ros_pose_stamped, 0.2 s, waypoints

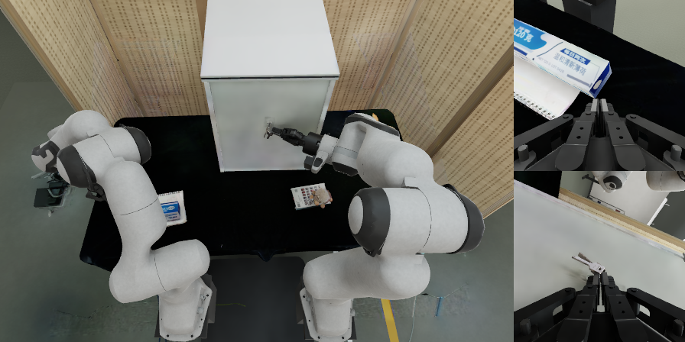R 467 -65 353, 41 91 -1, -36 17 92, 2. L 330 575 71, -54 -46 -70, -65 76 0, 4. Camera -194 2 1182, 52 0 -86, 1 -100 1
right_pose: {position: {x: 0.4666, y: -0.0649, z: 0.3530}, orientation: {x: 0.006, y: 0.710, z: 0.645, w: 0.283}}
right_gripper: {position: 0.0025}
left_pose: {position: {x: 0.3298, y: 0.5748, z: 0.0714}, orientation: {x: 0.318, y: -0.867, z: 0.133, w: 0.360}}
left_gripper: {position: 0.0038}

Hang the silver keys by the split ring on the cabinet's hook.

right_pose: {position: {x: 0.4650, y: -0.0627, z: 0.3469}, orientation: {x: -0.006, y: 0.707, z: 0.646, w: 0.289}}
right_gripper: {position: 0.0005}
left_pose: {position: {x: 0.3298, y: 0.5748, z: 0.0714}, orientation: {x: 0.317, y: -0.867, z: 0.133, w: 0.360}}
left_gripper: {position: 0.0036}
